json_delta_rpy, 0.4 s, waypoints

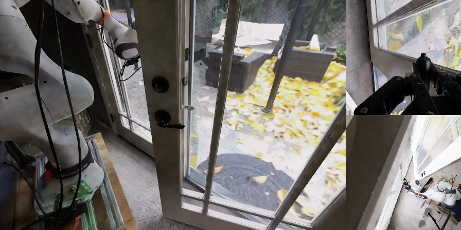R 492 349 146, 32 30 -90, 85 32 41, 20. Camera 100 -509 564, 40 71 -58, 86 -51 -3

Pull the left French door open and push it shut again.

{"arm": {"position": {"x": -9.2, "y": -7.1, "z": 21.8}, "rotation": {"roll": -0.1, "pitch": 0.0, "yaw": 0.0}, "grip": 0.55}}
